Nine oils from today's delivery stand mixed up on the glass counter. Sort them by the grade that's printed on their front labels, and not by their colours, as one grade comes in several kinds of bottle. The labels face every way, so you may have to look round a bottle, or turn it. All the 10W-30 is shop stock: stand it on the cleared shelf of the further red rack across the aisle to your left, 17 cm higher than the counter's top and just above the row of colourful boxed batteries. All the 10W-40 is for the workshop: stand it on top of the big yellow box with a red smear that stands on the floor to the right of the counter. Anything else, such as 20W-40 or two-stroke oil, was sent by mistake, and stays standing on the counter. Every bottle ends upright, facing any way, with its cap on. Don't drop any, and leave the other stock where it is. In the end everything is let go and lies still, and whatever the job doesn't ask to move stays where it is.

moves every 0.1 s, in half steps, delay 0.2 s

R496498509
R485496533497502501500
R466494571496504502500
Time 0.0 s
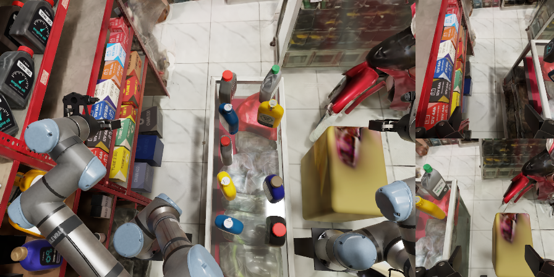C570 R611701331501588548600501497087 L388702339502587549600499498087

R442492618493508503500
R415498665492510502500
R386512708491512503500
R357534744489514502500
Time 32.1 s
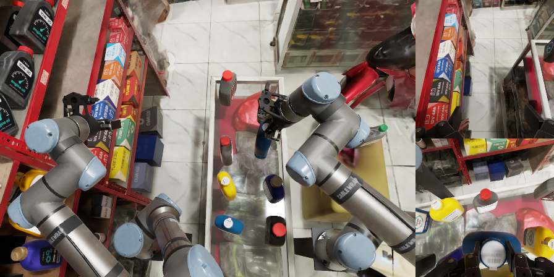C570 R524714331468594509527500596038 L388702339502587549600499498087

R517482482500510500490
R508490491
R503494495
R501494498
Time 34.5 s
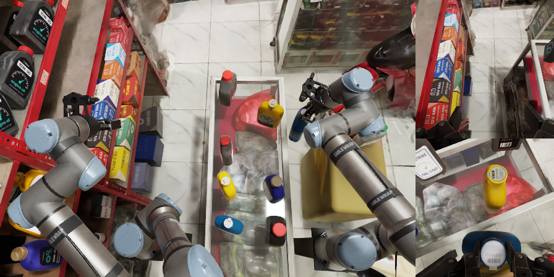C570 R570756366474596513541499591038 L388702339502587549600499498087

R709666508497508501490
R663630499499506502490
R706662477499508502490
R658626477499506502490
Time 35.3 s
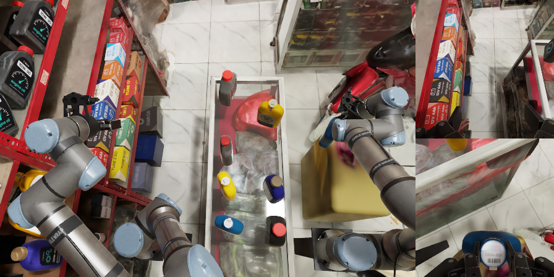C570 R614790366473595514546500589038 L388702339502587549600499498087

R679650385501508506490
R638618403502508504490
R632616391502508504490
R614606391502506504490
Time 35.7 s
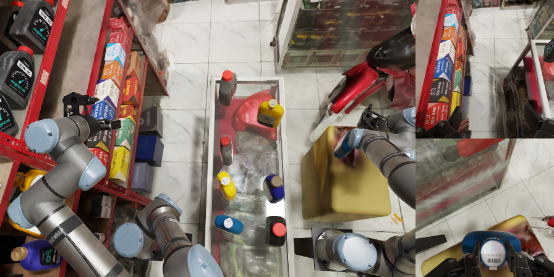C570 R637808355472595515549500587038 L388702339502587549600499498087

R599594396502506504490
R575576413502504504490
R547552438
R526532462
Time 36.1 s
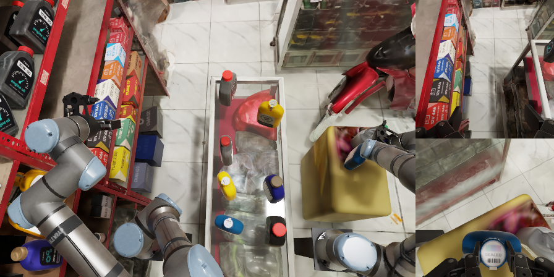C570 R651819343472594517552500586038 L388702339502587549600499498087

R511518476
R505512486
R500508490
R497506493
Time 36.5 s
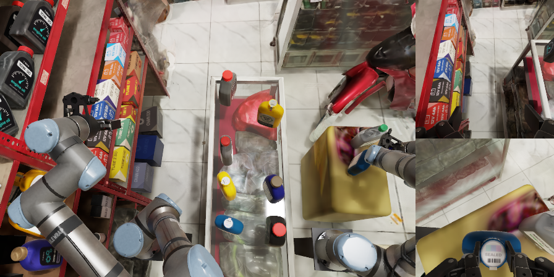C570 R654823339471594518552499585038 L388702339502587549600499498087

R496504495
R498502496
hold
hold
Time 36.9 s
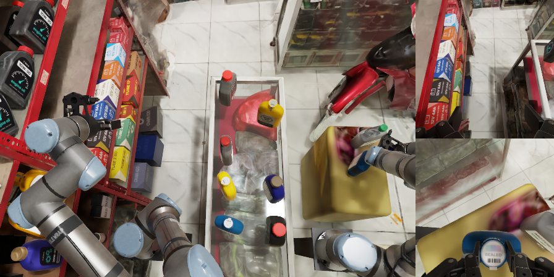C570 R654823338471594518552500585038 L388702339502587549600499498087

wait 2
R501502503
R501504503
R501506503
R501506503
R501506503
R501506503
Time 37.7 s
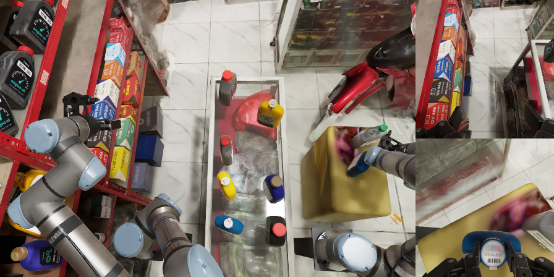C570 R654824338470594518552500585038 L388702339502587549600499498087

R501508503
R501508503
R501508503
R501508503
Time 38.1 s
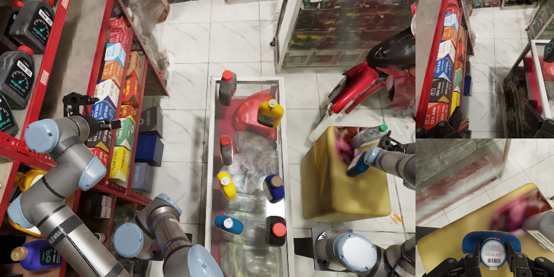C570 R654825338470594518552500585038 L388702339502587549600499498087

R501506503
R501506503
R501506503
R501506503
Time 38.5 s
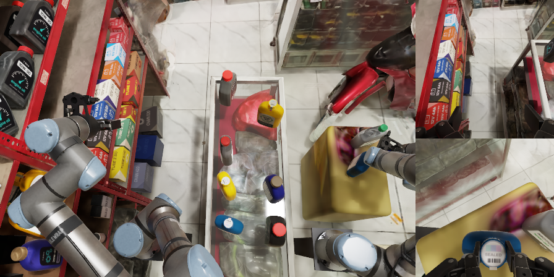C570 R654826338470594518552500585038 L388702339502587549600499498087

R501506503
R501506503
R501506503
R501506503
